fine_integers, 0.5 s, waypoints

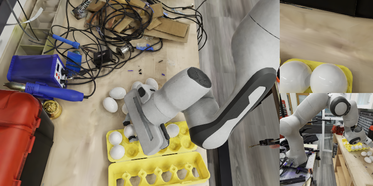R 706 183 78, 62 31 -72, 41 -91 -4, 43. Camera 666 364 711, 2 -45 -89, -100 -6 1
70630,18272,7843,-26963,-5509,-10642,4279

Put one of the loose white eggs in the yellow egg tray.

70748,18889,7335,-26723,-6284,-11082,3937
